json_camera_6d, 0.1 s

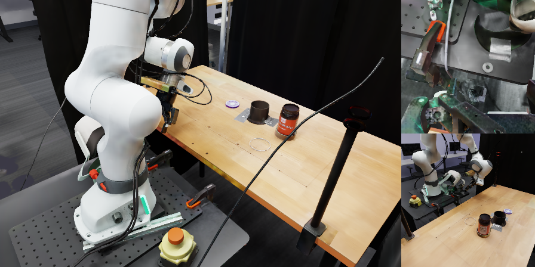R -177 -16 1082, -35 93 6, -81 -33 49, 88. Camera 674, 0 -81 -58
{"arm": {"position": [-0.177, -0.016, 1.082], "rotation": [-0.474, -0.122, -0.872, -0.808, -0.334, 0.486], "gripper": 0.088}}

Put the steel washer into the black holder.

{"arm": {"position": [-0.179, -0.019, 1.087], "rotation": [-0.464, -0.129, -0.876, -0.805, -0.350, 0.479], "gripper": 0.087}}
